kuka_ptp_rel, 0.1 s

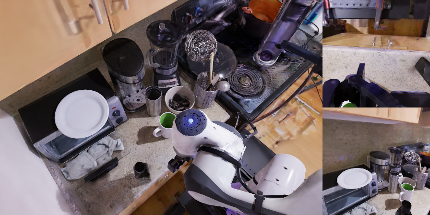R joints 9 -45 14 -158 8 110 16, 274 112 244, -4 -6 -100, 3 100 -6, 88. Camera 202 303 1006, 33 -32 -89, -70 -72 0

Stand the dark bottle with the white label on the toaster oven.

PTP_REL {A1 0.54, A2 0.14, A3 2.92, A4 -0.47, A5 0.54, A6 2.75, A7 3.44}
